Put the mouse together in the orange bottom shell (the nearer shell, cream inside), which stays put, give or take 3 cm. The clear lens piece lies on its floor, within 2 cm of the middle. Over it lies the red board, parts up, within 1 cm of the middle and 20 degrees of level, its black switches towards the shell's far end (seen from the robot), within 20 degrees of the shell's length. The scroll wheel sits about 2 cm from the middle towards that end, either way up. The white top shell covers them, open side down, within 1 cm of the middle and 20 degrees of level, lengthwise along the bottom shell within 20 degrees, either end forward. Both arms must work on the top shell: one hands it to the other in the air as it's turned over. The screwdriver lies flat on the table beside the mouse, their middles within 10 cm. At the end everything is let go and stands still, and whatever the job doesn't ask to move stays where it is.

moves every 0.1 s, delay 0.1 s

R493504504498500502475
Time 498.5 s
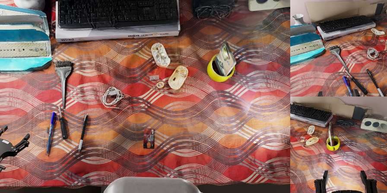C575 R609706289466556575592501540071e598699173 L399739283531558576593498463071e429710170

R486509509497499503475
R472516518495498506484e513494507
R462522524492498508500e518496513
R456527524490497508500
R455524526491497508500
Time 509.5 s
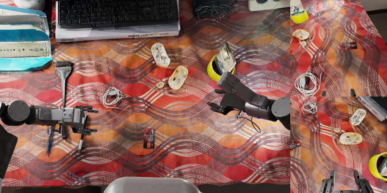C575 R555741310447578534554500584042e631662226 L461759294572569496482514403055e391700220

R505496495 L553503499509535504500
R503499497 L549502498509535505500e509485570
R500500498 L542502496509535507500
L538501496509535509500
L533500496509535511500e528464573
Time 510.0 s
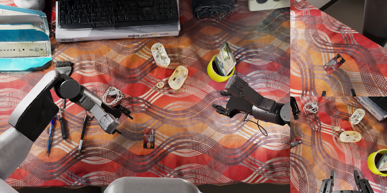C575 R556740309446577535554500584042e631661222 L484761292556577469432521430055e398699248

L529500497510535513500
L525499498511534514500
L525499496511533514500
L520499497510528512500
L516499497508524511500e548464531
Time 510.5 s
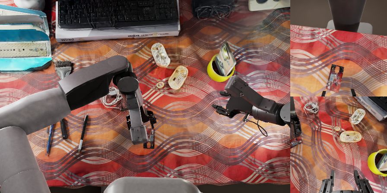C575 R556740309446577535554500584042e631661221 L498762289516591461402510483055e417683278

L509500499506516508500e535471520
L506499501504510505500
L501500501502504503500
Le505494502
Le502495501
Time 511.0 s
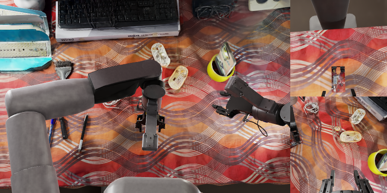C575 R556740309446577535554500584042e631661221 L502762288499594466400500504055e431673287

hold
hold
hold
L501504498
L500509496
L499518493
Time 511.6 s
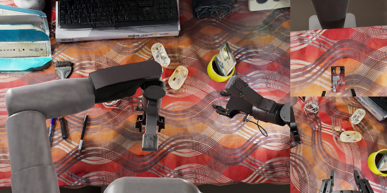C575 R556740309446577535554500584042e631661221 L502763288498594466400500505055e432672287

L499524490499499500500e506496502
L499522490e509491504
L496516496
L498510498
L499507498
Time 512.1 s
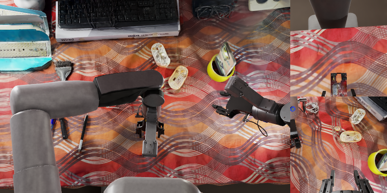C575 R556740309446577535554500584042e631661221 L502771284499594466400500504055e434671288

L499504499e505489503
Le505488503
L498500504
hold
hold
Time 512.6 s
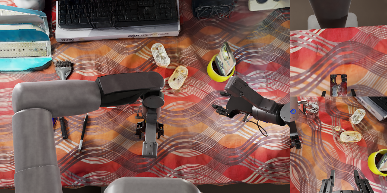C575 R556740309446577535554500584042e631661221 L502773284499594465400500504055e436670288

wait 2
L499501500
L499503500501499499500
L499504500
L500500500
hold
L500499500
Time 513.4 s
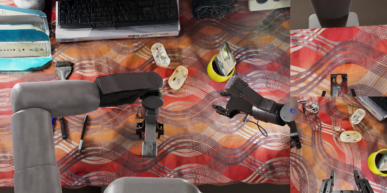C575 R556740309446577535554500584042e631661221 L502773284500594466400501503055e435670288

hold
L499500500500500500460
L499500500500500500460
L499500500500500500460
L500500500500500500464e504494501
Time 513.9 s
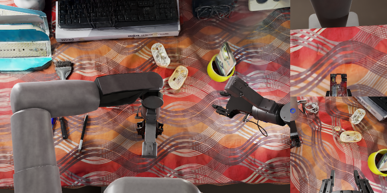C575 R556740309446577535554500584042e631661221 L502773284500594466400501503038e435669288

L500500500500500500464e504494501
L499500500500501500464
hold
hold
hold
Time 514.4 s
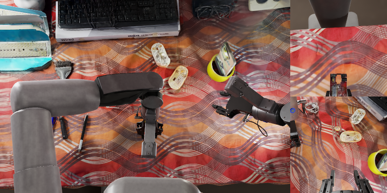C575 R556740309446577535554500584042e631661221 L502773284500594466400501503038e436668289

hold
L500493500
L501486501500499500490
L503477506500493500490
L505472510500488500490e494476500
L507478517501480500490e493479499
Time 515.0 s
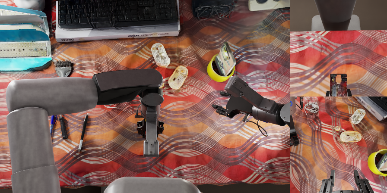C575 R556740309446577535554500584042e631661221 L503766284502594465400501496038e434665288

L508487522502474501490
L509495523500469501490
L512498524500467500490
L512500526500465499490
L513500525500465499490
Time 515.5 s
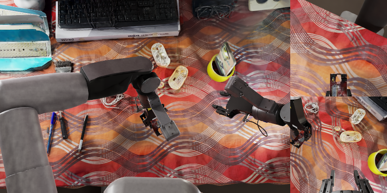C575 R556740309446577535554500584042e631661221 L508762296518594472416500446038e429661287

L513500524500466500490
L513500523500466500490
L513500523500465499490e489525494
L513500522499466499490e491530493
L515500520498466498490
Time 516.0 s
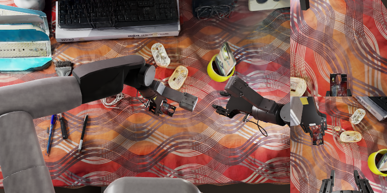C575 R556740309446577535554500584042e631661221 L514762310531594490466501406038e425669285

L515500522499465499490
L513501523499465499490
L515501522499466499490
L516501521499466499490
L517500519499466498490
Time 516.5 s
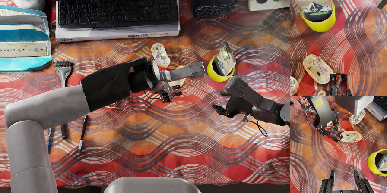C575 R556740309446577535554500584042e631661221 L519762323531594512529502404038e428686282

L518501518498466497490
L514501525499463499490e537529490
L513502523499464500490e539525491
L512503519498466500490e538516495
L509502512498476500490e526505500
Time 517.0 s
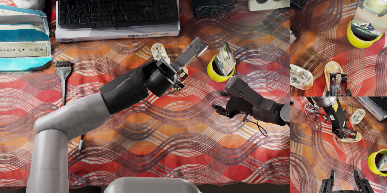C575 R556740309446577535554500584042e631661221 L526762334523594527575501434038e440700277

L506501506499488500490
L501500504500495500490
hold
Le498496503
Le498496503
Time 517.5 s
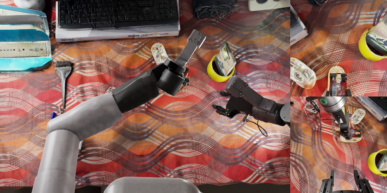C575 R556740309446577535554500584042e631661221 L528762336519594528585499448038e447701278

L499500502
hold
hold
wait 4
L499503500
L499506501
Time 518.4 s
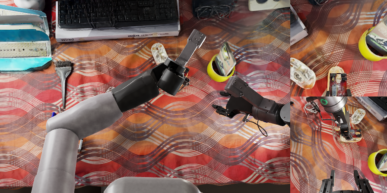C575 R556740309446577535554500584042e631661221 L528762336518594529585499448038e447700278

L498511502
L498515501501500501490e497492505
L499513499e497490506
L496507502
L498504501
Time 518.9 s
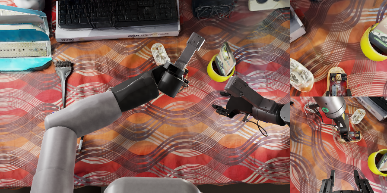C575 R556740309446577535554500584042e631661221 L528767337518594529585500447038e446698279

L499503501
L499502500500499500514
L500501500500500500512e498493504
L500500499500500500510e498492504
L498499502
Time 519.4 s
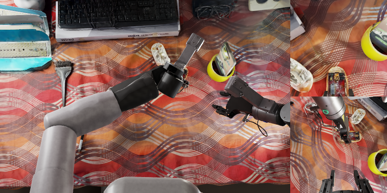C575 R556740309446577535554500584042e631661221 L528768337518594529585500448048e446697280

hold
hold
hold
hold
hold
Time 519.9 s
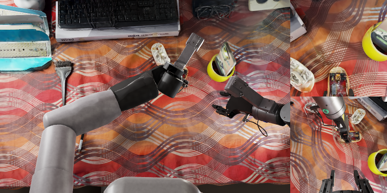C575 R556740309446577535554500584042e631661221 L527768337518594530585500448048e446697280

hold
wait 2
L499492499
L498484498
R492504504498500498500 L489472497502501498500
R484509509497500495500 L481465494503502497500
